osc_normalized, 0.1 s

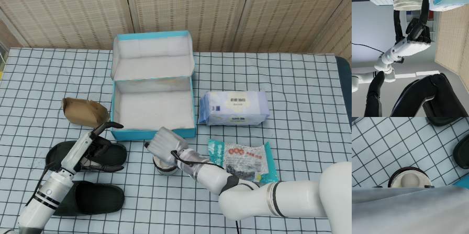R 406 5 117, -19 14 -97, 58 81 0, 98, tips -26 71 137, -35 155 140, -31 78 85, -43 79 67, -60 77 59. L 402 119 233, 4 -100 5, 100 4 5, 96, tips 15 72 140, 25 154 146, 30 81 88, 41 81 70, 55 84 57. Camera 221 -28 870, 38 0 -92, -2 -100 -1

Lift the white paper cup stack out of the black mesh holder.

[-0.002, -0.001, -0.003, 0.000, 0.000, 0.000, -1.00, 0.000, 0.000, 0.000, 0.000, 0.000, 0.000, 0.000, 0.000, 0.000, 0.000, 0.000, 0.000, 0.000, 0.000, 0.000, 0.000, 0.000, 0.000, 0.000, 0.000, 0.000, -1.00, 0.000, 0.000, 0.000, 0.000, 0.000, 0.000, 0.000, 0.000, 0.000, 0.000, 0.000, 0.000, 0.000, 0.000, 0.000]
